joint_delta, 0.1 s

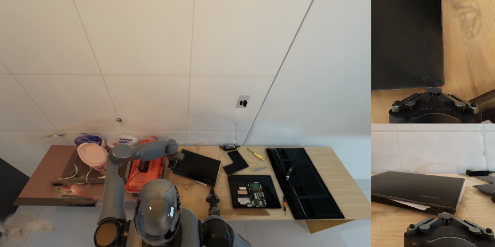R joints -99 40 6 116 32 20 42, 361 -298 16, 95 -8 -29, -8 -100 -1, 0. L joints 146 80 -90 -71 -32 29 61, 500 -5 21, -6 -1 -100, -91 40 6, 0. Camera -126 -61 1269, 67 -3 -74, -2 -100 3

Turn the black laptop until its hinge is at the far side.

R503500501496497501500500 L501501498499499500498500
